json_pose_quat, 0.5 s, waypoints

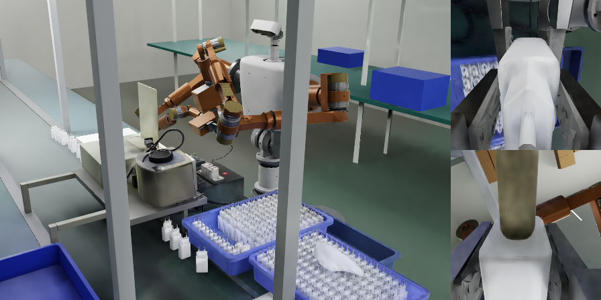R 241 58 377, 0 100 0, -94 1 34, 23. L 255 58 416, -34 -2 -94, -94 0 34, 23. Camera 1241 1540 933, -53 -78 -34, -83 56 0
{"right": {"position": [0.241, 0.058, 0.377], "rotation": [0.405, -0.404, 0.582, 0.578], "gripper": 0.023}, "left": {"position": [0.255, 0.058, 0.416], "rotation": [0.130, 0.697, -0.697, -0.112], "gripper": 0.023}}

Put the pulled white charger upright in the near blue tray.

{"right": {"position": [0.240, 0.058, 0.377], "rotation": [0.405, -0.404, 0.582, 0.577], "gripper": 0.036}, "left": {"rotation": [0.129, 0.697, -0.696, -0.112], "gripper": 0.015}}
